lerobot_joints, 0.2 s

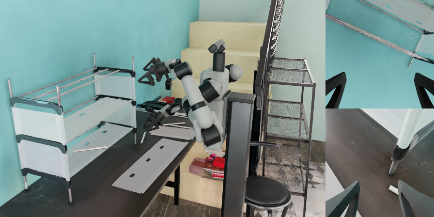R joints 21 33 -4 -136 -2 41 -41, 440 -98 118, 54 60 -59, 75 -66 1, 48. L joints 38 64 126 -140 16 -49 -73, 276 269 564, 93 -2 -37, -14 91 -39, 89. Camera -382 1612 943, 36 -87 -34, -92 -38 0
{"right_j1.pos": 20.8, "right_j2.pos": 33.0, "right_j3.pos": -4.1, "right_j4.pos": -135.5, "right_j5.pos": -2.4, "right_j6.pos": 41.2, "right_j7.pos": -40.8, "right_grip.pos": 54, "left_j1.pos": 38.1, "left_j2.pos": 63.9, "left_j3.pos": 125.7, "left_j4.pos": -140.4, "left_j5.pos": 16.3, "left_j6.pos": -48.8, "left_j7.pos": -73.3, "left_grip.pos": 99}

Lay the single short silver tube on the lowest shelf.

{"right_j1.pos": 16.9, "right_j2.pos": 35.9, "right_j3.pos": 2.8, "right_j4.pos": -123.7, "right_j5.pos": 1.4, "right_j6.pos": 30.2, "right_j7.pos": -51.0, "right_grip.pos": 60, "left_j1.pos": 38.1, "left_j2.pos": 63.9, "left_j3.pos": 125.7, "left_j4.pos": -140.4, "left_j5.pos": 16.3, "left_j6.pos": -48.8, "left_j7.pos": -73.3, "left_grip.pos": 99}
